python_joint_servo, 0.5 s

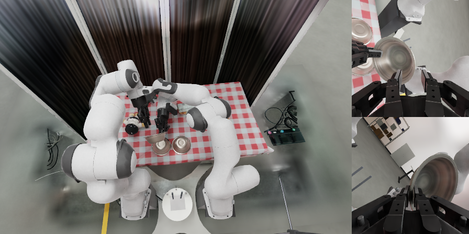R joints 16 51 14 -86 35 55 114, 303 89 203, -100 6 3, 6 57 82, 8. L joints 7 -13 -9 -127 -19 73 44, 297 153 348, -65 -28 -71, -75 8 65, 34. Camera -151 5 1264, 47 0 -88, -1 -100 0
right.servo_j([0.282, 0.890, 0.248, -1.500, 0.613, 0.965, 1.981])
right.gripper.move(0.008)
left.servo_j([0.127, -0.222, -0.160, -2.221, -0.338, 1.279, 0.773])
left.gripper.move(0.034)

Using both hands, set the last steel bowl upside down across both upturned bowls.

right.gripper.move(0.000)
left.servo_j([0.110, -0.378, -0.169, -2.445, -0.400, 1.420, 0.768])
